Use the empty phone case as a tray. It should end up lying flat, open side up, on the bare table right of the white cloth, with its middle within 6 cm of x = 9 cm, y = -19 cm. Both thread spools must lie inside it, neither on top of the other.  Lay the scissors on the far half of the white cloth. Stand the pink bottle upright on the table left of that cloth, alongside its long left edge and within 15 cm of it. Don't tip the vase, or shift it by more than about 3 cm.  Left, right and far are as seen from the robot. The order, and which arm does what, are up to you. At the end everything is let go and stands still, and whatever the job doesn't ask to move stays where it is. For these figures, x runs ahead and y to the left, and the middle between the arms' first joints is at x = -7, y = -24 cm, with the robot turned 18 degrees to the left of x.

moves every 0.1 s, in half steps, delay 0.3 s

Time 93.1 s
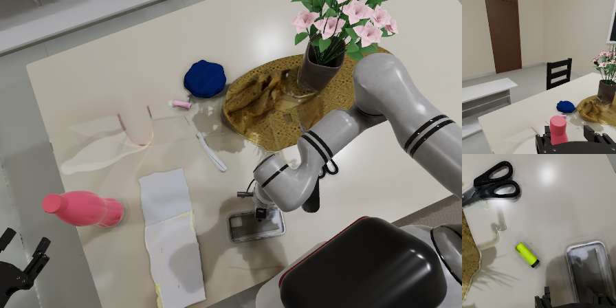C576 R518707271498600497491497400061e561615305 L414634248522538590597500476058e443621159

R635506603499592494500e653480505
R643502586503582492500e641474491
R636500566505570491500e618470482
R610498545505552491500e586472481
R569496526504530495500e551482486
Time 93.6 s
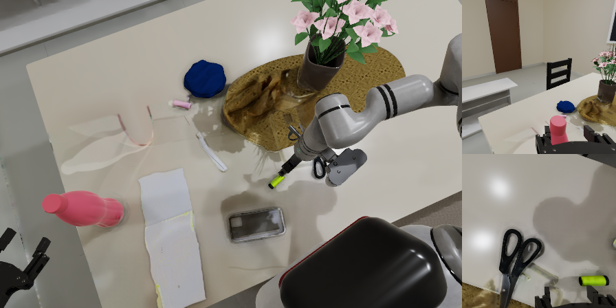C576 R544708296496600497421495439061e595613311 L414634248522538590597500476058e443621159

R528498509501512498500e522492492
R506500502
hold
hold
hold
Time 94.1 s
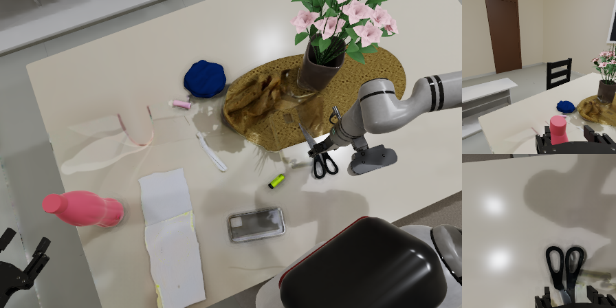C576 R563708305500600500405500467061e612608308 L414634248522538590597500476058e443621159

R500512497500498500500
R501524496
R501528496500496500500
R500522497
R500520497
R500522497
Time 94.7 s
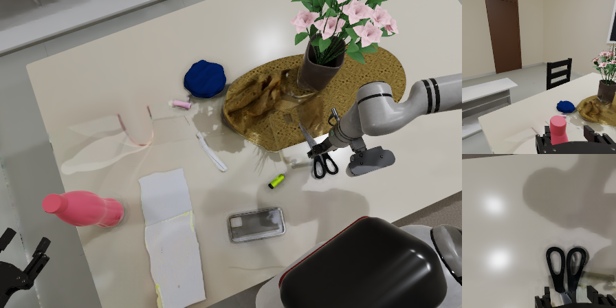C576 R563711304500600500406500466061e612610307 L414634248522538590597500476058e443621159

R500518497
R500514500
R500508500500498500463
R500502500500500500463
R500500500500500500475
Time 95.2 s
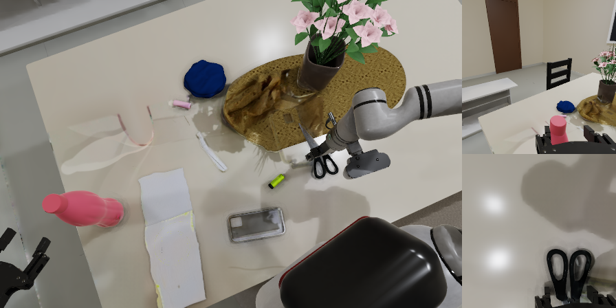C576 R563716304500600500406500466061e611613306 L414634248522538590597500476058e443621159

R500500500500500500481
R500500500500500500481
R500500500500500500481
R500474500
R500448500
R500436503
R505438504
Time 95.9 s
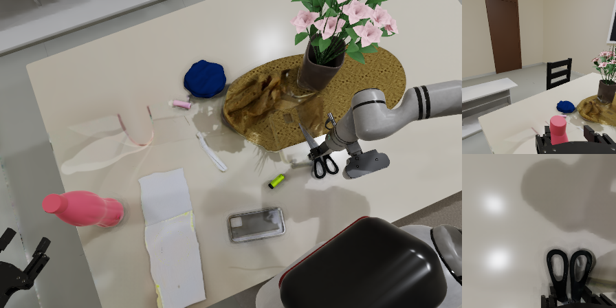C576 R563716304500600500406500466044e611613306 L414634248522538590597500476058e443621159

R503464502
R503488502
hold
hold
hold
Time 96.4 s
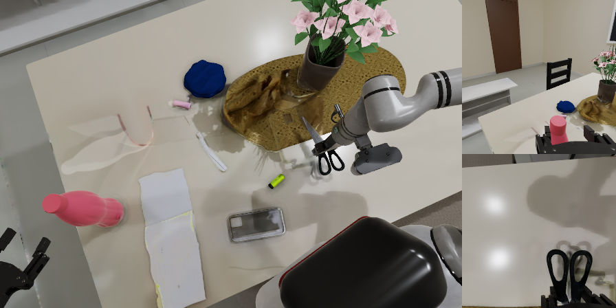C576 R562704304500600500406500466044e612606309 L414634248522538590597500476058e443621159

R484502501500502503490e493504502
R436508504500508510490e470514509
R371514503498514522490e437528516
R312514494497518530490e402536518
R276510472493520535490e375540511
R255504446490518535490e353536500
R252498418487516533490e341530483
